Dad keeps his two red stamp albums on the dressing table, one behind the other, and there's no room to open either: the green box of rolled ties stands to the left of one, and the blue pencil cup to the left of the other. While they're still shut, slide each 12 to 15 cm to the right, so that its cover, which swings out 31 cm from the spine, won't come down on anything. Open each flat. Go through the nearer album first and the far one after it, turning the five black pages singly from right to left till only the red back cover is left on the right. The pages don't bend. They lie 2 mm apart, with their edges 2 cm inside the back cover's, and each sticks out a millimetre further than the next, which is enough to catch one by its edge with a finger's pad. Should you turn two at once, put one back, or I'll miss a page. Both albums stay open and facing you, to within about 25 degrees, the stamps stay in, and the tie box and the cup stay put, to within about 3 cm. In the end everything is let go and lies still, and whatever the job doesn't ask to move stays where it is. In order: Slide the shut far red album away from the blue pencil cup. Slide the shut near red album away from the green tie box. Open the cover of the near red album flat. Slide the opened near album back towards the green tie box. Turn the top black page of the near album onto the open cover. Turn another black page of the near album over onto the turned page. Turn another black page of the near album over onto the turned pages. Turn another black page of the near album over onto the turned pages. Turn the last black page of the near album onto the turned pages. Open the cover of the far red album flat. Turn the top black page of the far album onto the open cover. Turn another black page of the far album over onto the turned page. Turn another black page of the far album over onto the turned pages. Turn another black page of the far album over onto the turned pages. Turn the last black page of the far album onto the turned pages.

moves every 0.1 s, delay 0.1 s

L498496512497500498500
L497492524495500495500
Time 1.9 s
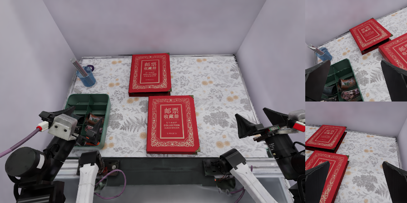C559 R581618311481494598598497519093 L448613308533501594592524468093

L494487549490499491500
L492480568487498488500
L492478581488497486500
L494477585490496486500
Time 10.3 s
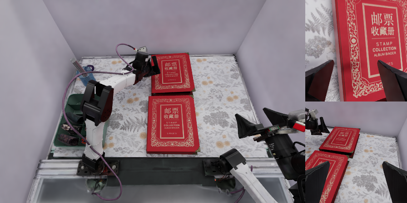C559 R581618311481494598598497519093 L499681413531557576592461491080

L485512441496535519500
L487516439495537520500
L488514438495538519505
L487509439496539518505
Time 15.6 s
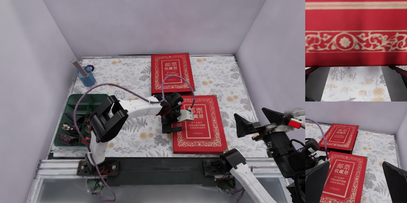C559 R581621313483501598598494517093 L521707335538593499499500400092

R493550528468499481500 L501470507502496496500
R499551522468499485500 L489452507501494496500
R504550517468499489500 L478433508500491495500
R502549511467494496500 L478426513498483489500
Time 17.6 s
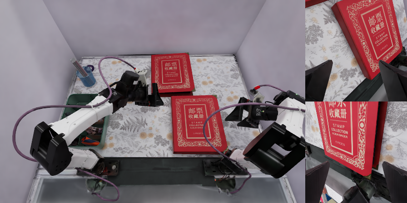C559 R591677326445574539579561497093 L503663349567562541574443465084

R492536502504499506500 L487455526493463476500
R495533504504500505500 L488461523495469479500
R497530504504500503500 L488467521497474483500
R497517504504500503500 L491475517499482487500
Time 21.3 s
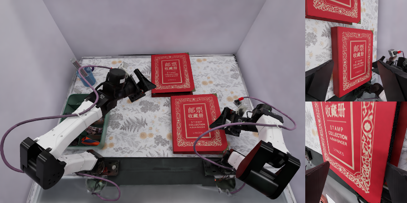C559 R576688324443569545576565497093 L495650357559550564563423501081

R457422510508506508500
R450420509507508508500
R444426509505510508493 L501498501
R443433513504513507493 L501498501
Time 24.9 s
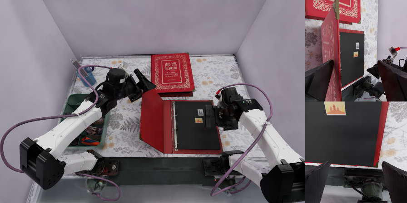C559 R574687324491596525599510496091 L495650357559550564564423501081

R505507503500498497500
R505506502500499497500
R505506501
R504504501
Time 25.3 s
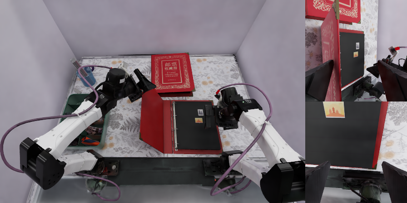C559 R575688324492596526600509497091 L495650357559550564564423501081

R502502501
hold
hold
hold
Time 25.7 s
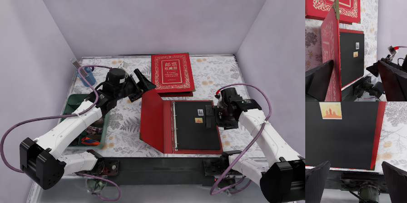C559 R575689325494596526600507497091 L495650357559550563564423501081

hold
L491507501499502503500
L482514502497504506500
L467530502495507512500
L454545502492509519500
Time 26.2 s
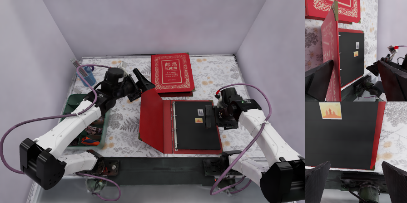C559 R575689325494596526600507497091 L493650358560550563564423501081

L451560498490511525500
L452569494488513528500
L460568489489513528500
L466564488490512528500
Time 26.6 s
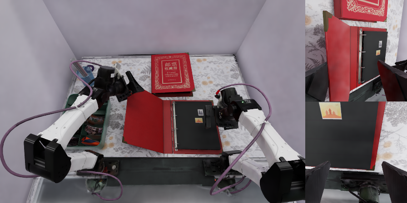C559 R575689325494596526600507497091 L478664361551565556578437503081

L470561488491510527500
L468563490491508528500
L468566490490506529500
L467568489489505529500
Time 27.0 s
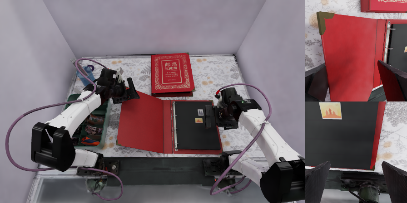C559 R575689325494596526600507497091 L471677362539578548590456499081

L467564487490504527500
L468558485492503526500
L470545486494503521500
L471535487496503517500
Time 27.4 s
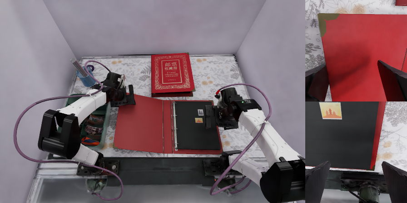C559 R575689325494596526600507497091 L464692362522588542597476500081

L485524488496503509500
L497517487496502502500
L511515478495502496500
L520517470494502492500
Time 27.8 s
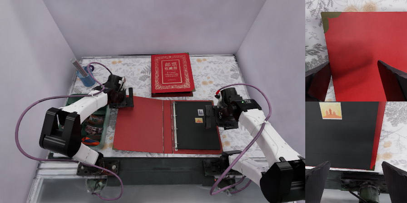C559 R575689325494596526600507497091 L461695362517589542598482498081

L529518461492502488500
L537515454491503485500
R501508499 L539510455492503484500
R502517500 L536508459493502484500
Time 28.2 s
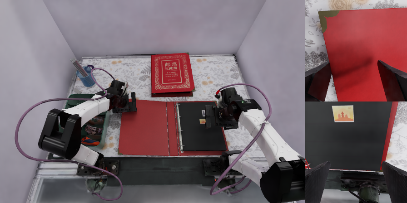C559 R576689325494596526600507497091 L467700355524589539597475498081

R503527501 L525510469494501488500
R504530506 L515513478495501492500
R504528510504500501500 L508514484495501495500
R503524513505499501500 L505515485496501496500
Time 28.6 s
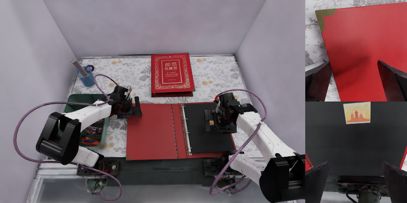C559 R577698321495598521600506496091 L473701350532587538594466498081

R501518515506498501500 L505516485495502497500
R499515515506498501500 L504518484495502498500
R498511513505498501500 L504521484494502498500
R497509511505498501500 L503523483494502498500
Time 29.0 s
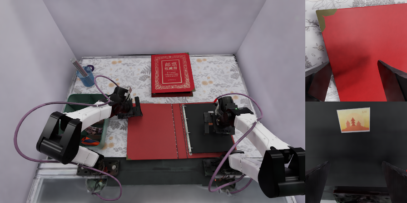C559 R577704322495597522600506495091 L474702350533586539594465498081

R496510511504498501500 L503521483494502498500
R494511511504498501500 L503516483494502498500
R491510512505499501500 L504513484494502498500
R487509513506499502500 L504512483494502498500
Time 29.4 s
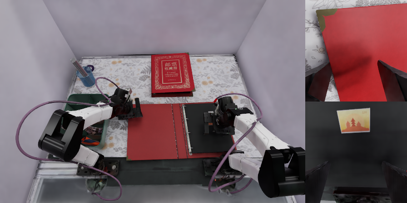C559 R577704322495597522600506495091 L474705350533586539594465498081

R484508513506499504500 L505512483494502498500
R481506514506499507500 L505512483494502498500
R479505514506499509500 L505512483494502498500
R477503515506498511500 L506512484495502498500
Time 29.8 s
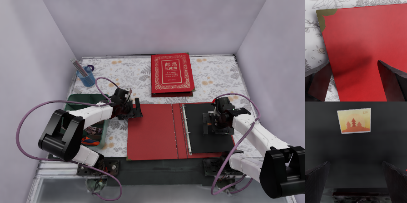C559 R577705322499597523600502496091 L474705350533586539594465498081

R476502515506498512500 L506512484495502498500
R475501515506498513500 L506512484495502498500
R475502514505498513500 L506512483494502498500
R476502514505498513500 L506512483494502498500
R476502514505498513500 L506512483495502498500
R476502514505498513500 L506512483495502498500
R476502514505498513500 L506512483495502498500
R476502514505498513500 L506512483494503498500
R476502514505498513500 L506512483494503498500
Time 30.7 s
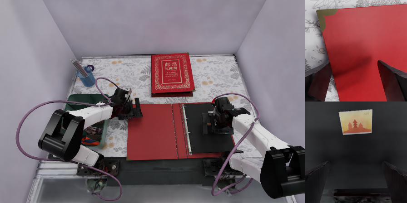C559 R577705322499597524600502496091 L474705350533586539594465499081

R476501514505498513500 L506512483494503498500
R488499507503499507500 L500506492497501499500
R500496500500500500500 L494499500500500500500
R501490500 L490499499
R502486499 L487499499
R516483497500498505500 L486497498
R527479499503496510500 L486495497
R537481500505494514500 L489488494
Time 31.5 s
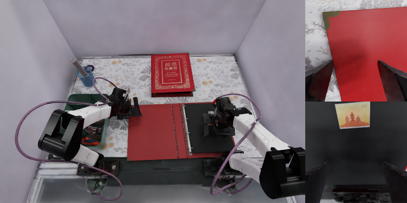C559 R579704320498598521600503494091 L472705351534586539593463500081

R537483499506488516500 L489482491500502503500
R524495501506485516500 L490477489499501504500
R513504504506484515500 L490473489498501504500
R499510507506485512500 L490481490498501504500
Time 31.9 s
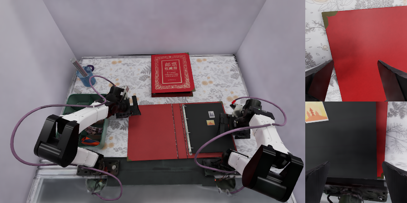C559 R593702318486596523598517489091 L472699351536584541592461498081

R492511509507487510500 L490492489497501505500
R487507510508491507500 L489502488496501505500
R484504507506495506500 L489505489496500505500
R480500508505497504500 L490504491497500505500
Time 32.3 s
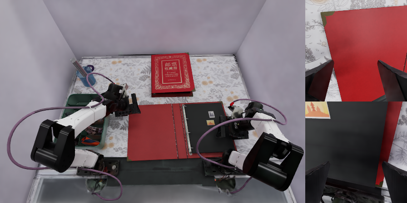C559 R591706317475594522597525499091 L472695350537584541592461498081

R476498510505498504500 L490503492497500505500
R471496512505499503500 L491503494498500504500
R468496512504501504500 L492501497499500504500
R465496512503502505500 L494500500
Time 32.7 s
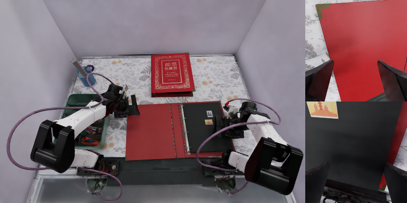C559 R586706319475594523597525504091 L471695348536585538593463498081

R465496512503503505500 L497500501
R469496512502504505500 L499499502
R473496512503504505500 L500498503
R482496511503504504500 L501498503
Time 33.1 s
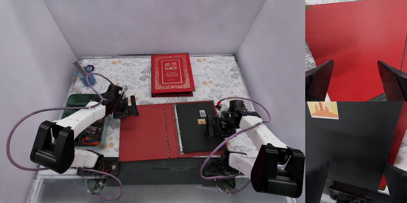C559 R577706320474594522596526505092 L469696348533587537594465498081

R488496510503504504500 L501498502
R492496509504503504500
R493496509504502504500
R493496509504501504500
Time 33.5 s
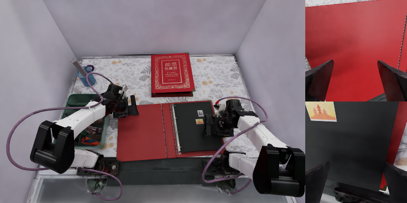C559 R575706321474594522596526502092 L469695348533586538594465498081

R493496508504500503500
R494496508504499503500
R494496507503499503500
R495497505503499503500
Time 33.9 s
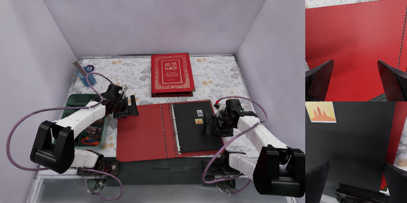C559 R574706322474593524596527501092 L469695348533586538594465498081

R496497504502499502500
R497498502
R498498501
hold
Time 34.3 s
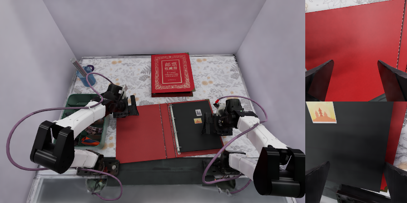C559 R573706323472593526596528502092 L469695348533586538594465498081

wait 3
R507499501 L502504492499498499500
R515498503500500498500 L504507484499496499500
R515497504500500495500 L506513473497494499500
R515496505499500491500 L506521461495492499500
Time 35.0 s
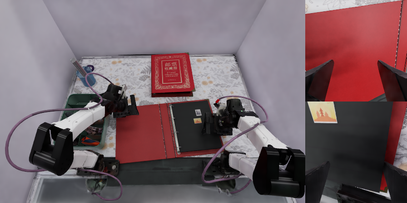C559 R574705323470592527595530502092 L470694347534585540593464499081

R513497504498499487500 L506524459493491499500
R514498503497500484500 L504524462493490499500
R517499502497501482500 L502522476495492500500
R519499501496503482500 L499522486496494500500
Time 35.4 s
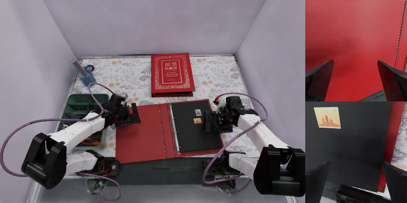C559 R573703326473592528596526506092 L472698337533586539593462504081

R520499502497504482500 L497522492496495501500
R520499502497505482500 L497522493496497501500
R519500500497504484500 L497523493496498502500
R519501499496504487500 L496524492496498502500
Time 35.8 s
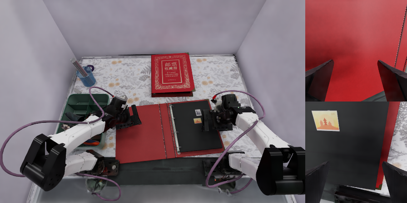C559 R574702327481594528598518507092 L473700336533585541592461507081

R518501499497504489500 L496525491496499502500
R518501498497504490500 L496526491496499502500
R517501498497504491500 L491525490494498505500
R516501498497504491500 L485523488492498509500
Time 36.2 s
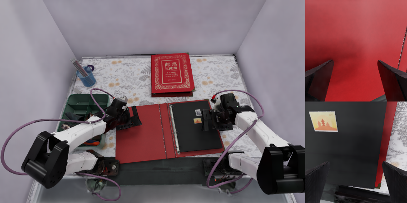C559 R575702327484595527599515506092 L473703336533585541592461507081

R514501499498503492500 L487519494493499508500
R511501499499502493500 L491517500494501507500
R508501499499502495500 L493516505494503507500
R505500500500501497500 L494516508495504506500
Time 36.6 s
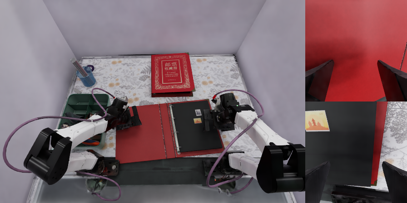C559 R577702327490596526600509504092 L473704338531586540593463508080

R503500500 L495515506495504505500
L496515504495505504500
L496515499495504504500
L496515495495504503500
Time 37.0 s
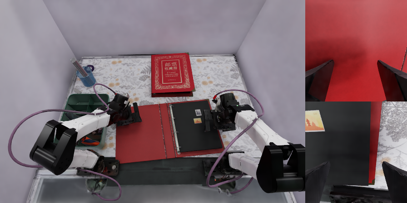C559 R578702327493596525600507503092 L473705342530587539593465506080

L499514493496503501500
L502512493497503500500
L503511494497503499500
L505511494497504498500
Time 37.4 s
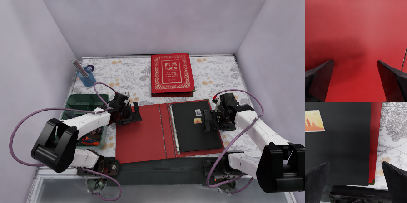C559 R578702327493596525600507503092 L473704343531587539593465505080

L504512493496504498500
L502512492496503499500
L501512491496503500500
L500512490496502500500
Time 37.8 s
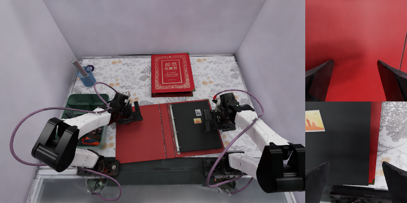C559 R578702327493596525600507503092 L474704344533586540593463503080

L499513490495502500500
L499513490495502501500
L498512490495502501500
L498512490496501501500
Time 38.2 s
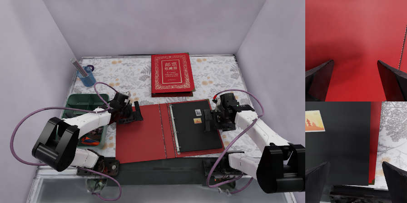C559 R578702327493596526600507503092 L475704344534585540593462503080

L497512490496501501500
L497512490495501501500
L497512489495501502500
L496512489495501502500
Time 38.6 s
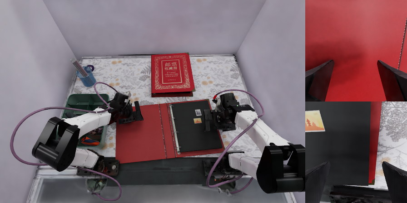C559 R578702327493596526600507503092 L475704344535585540592461502080

L496512489495500502500
R496500499500497500500 L496512489495500502500
R493500498500493500500 L496512489495500502500
R492505498500493500500 L496512489495500502500
R493511498500494500500 L496512489495500502500
R494514498499496501500 L496512489495500502500
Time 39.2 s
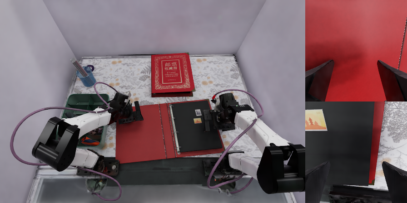C559 R578702327492596526600506506092 L475704344535585540592461502080

R495516497499497501500 L496512489495500502500
R494513498 L496512489495500502500
R493511498 L496512489495500502500
R490509498 L497512489495500502500
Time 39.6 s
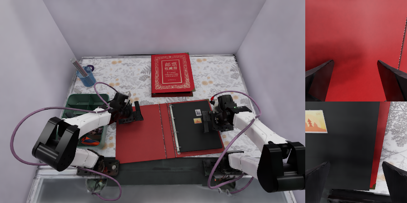C559 R577705327491596526599507508092 L475704344535585540592461502080

R488508496 L497513489495500502500
R486506495497499502500 L497513489495500502500
R487504495497501503500 L497513490495500502500
R489503495497501504500 L497513490495500502500
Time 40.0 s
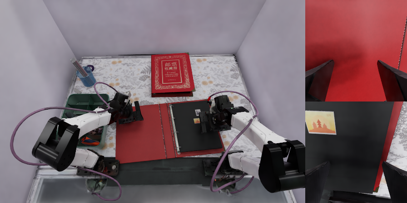C559 R574706327490596527599507512092 L475704344535585540592461502080

R489502496497501504500 L497514490495500502500
R490501496498501505500 L497514490495500502500
R489500496498500505500 L497514490495500502500
R489500496498500505500 L497514489495500503500
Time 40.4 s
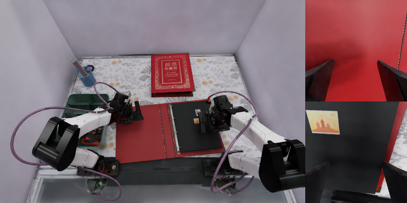C559 R573706327488596526599509511092 L475704345535585540592461501080

R489500496498500505500 L497514489494500503500
R489500496498500505500 L496514489494500503500
R489500496498500505500 L496514489494500503500
R490500496498500505500 L496514489494500503500
R490500496498500505500 L496514489494500503500
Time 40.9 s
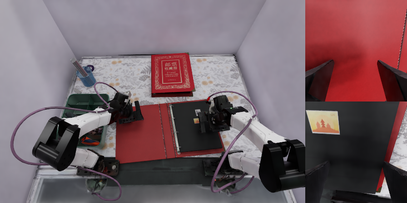C559 R573706327489596526599509511092 L475704345535584540592461501080

R490500496498500505500 L496514489494500503500
R490500496498500505500 L496514488494500503500
R489495494496500504500 L496514488494500503500
R489490492495500504500 L496514488494500503500
R487483491495500505500 L496514488494500503500
R486477492496500506500 L496514488494500503500
R484468491499499510500 L496514488494500503500
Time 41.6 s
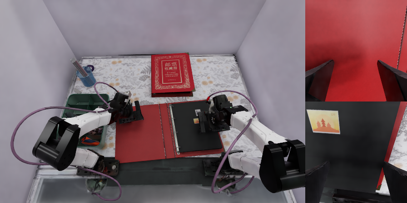C559 R572704326489596525599509511092 L476704345535584540592461501080

R481461490501499515500 L496514488494500503500
R477451490505500523500 L496514488494500503500
R475445490507501530500 L496514488494500503500
R474441493509505535500 L496514488494500503500
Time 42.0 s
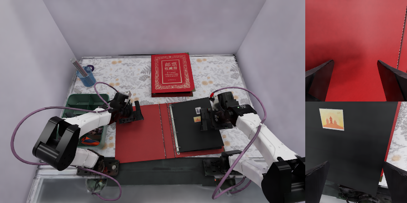C559 R570693326482593533598516510092 L476704345535584540592461501080

R475439497511508536500 L496514488494500503500
R474439502514515530500 L495514488494500503500
R475439508516522523500 L495513488494500503500
R466442510519521513481 L494513487494500503500
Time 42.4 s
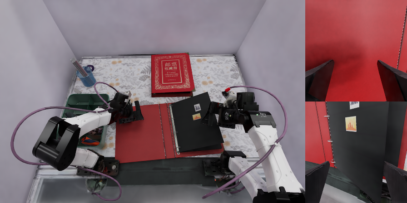C559 R565676326461577550590543503092 L476704345535584540592461501080

R460444514521520505481 L494512487494500503500
R460458510516510500477 L493501481494498500500
R466470508511505498490 L493489475494496497500
R487481515508509498493 L496471469495494493500
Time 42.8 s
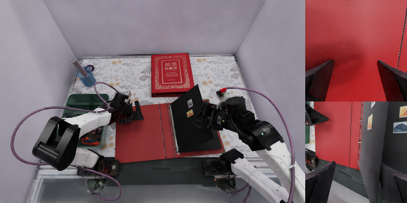C559 R547662321453565559585550514068 L475704344536584540592461501080

R499487519507511498500 L502453467497492489500
R506489520507511499500 L521436486504489483500
R507488518507509499500 L537431500507488481500
R506488517507507499500 L552427515509487479500
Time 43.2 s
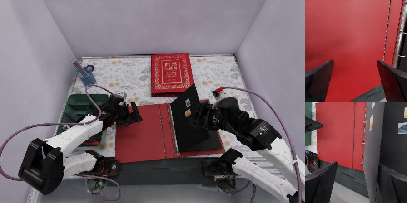C559 R545661321455565561586549511065 L477692337542580543587451505080

R505488516507506499500 L558420529512484478500
R504489514506505499500 L557418536515482477500
R503492511505504499500 L555418540516481476500
R502497507503503499500 L543429536514482479500
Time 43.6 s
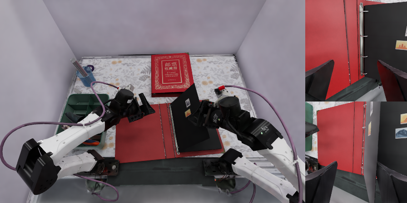C559 R545659324458563566587548510065 L494674341552568552577436506080

R501500503 L533438532513484482500
L518452524510487487500
R499502498 L509463517508490490500
R499502498 L504470513506493492500
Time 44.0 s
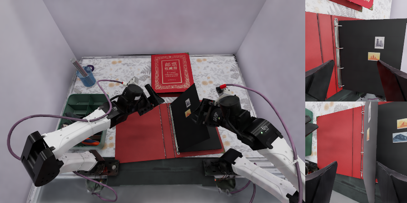C559 R546658326460561569588547509065 L504663347553557562568427508080

R499502498 L503473510506495493500
R499502498 L503474509506496494500
R499502498 L503474509506496494500
R499502498 L503476508505497495500
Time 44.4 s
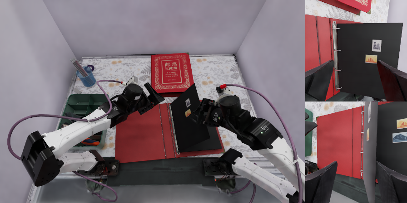C559 R546658326460561569588547508065 L504662348553556564567426510080

R500502498 L502482505504498496500
R500502498 L501490501502499498500
R500502499 L500496499
R500502499 L499498498
